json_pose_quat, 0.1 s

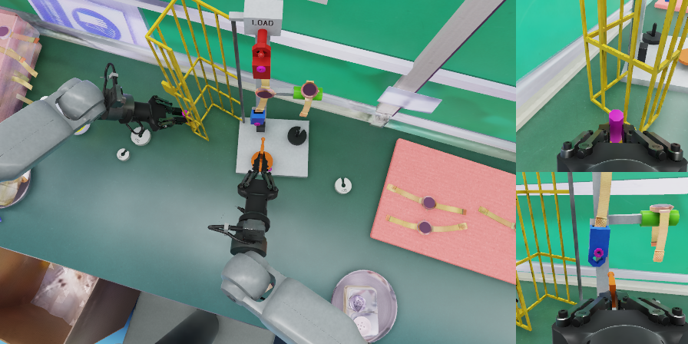R 537 -75 151, 93 17 -33, 19 -98 1, 8. L 614 157 46, 36 -69 -63, -88 -47 1, 17. Camera 295 -137 997, 23 7 -97, 28 -96 0
{"right": {"position": [0.537, -0.075, 0.151], "rotation": [0.052, -0.811, -0.078, -0.578], "gripper": 0.008}, "left": {"position": [0.614, 0.157, 0.046], "rotation": [0.223, 0.775, -0.465, 0.366], "gripper": 0.017}}

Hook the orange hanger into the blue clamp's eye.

{"right": {"position": [0.542, -0.067, 0.152], "rotation": [0.053, -0.810, -0.079, -0.579], "gripper": 0.000}, "left": {"gripper": 0.000}}
